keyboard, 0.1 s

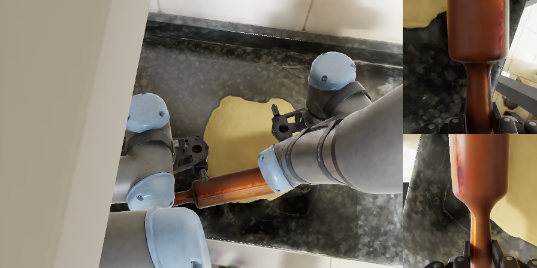R 239 1267 340, 6 96 -29, -21 29 93, 28. L -74 1270 266, 6 96 -29, 21 -29 -93, 30. Camera 1336, 0 95 31, 100 0 0

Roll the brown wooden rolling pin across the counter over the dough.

R> a2 w5 q1 x27 L> s1 q1 x29
